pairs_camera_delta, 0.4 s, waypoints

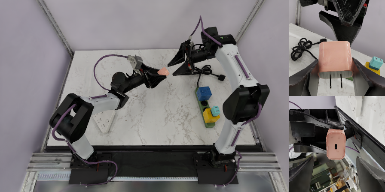R 130 -127 721, -88 19 43, 46 54 70, 60. L 77 -104 735, 88 -47 -4, 31 64 -70, 42. Camera 855, -3 -50 -87

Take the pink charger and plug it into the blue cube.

R: position x=-26 y=+4 z=+14 rotation rx=+0.1 ry=+1.2 rz=+1.3 grip=+1 | L: position x=+0 y=+0 z=+2 rotation rx=-0.2 ry=-0.1 rz=+0.1 grip=-42
